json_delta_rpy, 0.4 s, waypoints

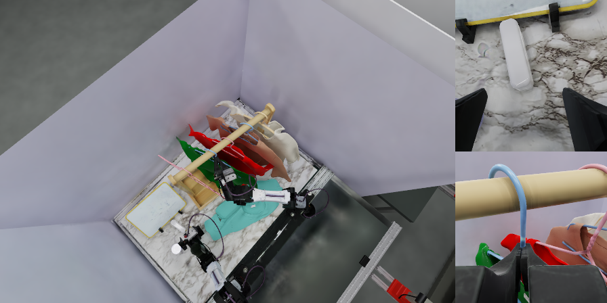R 498 -86 506, 86 -40 32, -41 -91 -4, 4. L 394 296 66, 91 -1 -41, -9 -98 -17, 90. Camera 286 58 1478, 19 -20 -96, -73 -68 0

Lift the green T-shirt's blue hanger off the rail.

{"right": {"position": {"x": -24.4, "y": -10.1, "z": 50.4}, "rotation": {"roll": 0.4, "pitch": -0.4, "yaw": 0.0}, "grip": 0.00}, "left": {"position": {"x": 0.1, "y": 0.1, "z": 0.1}}}
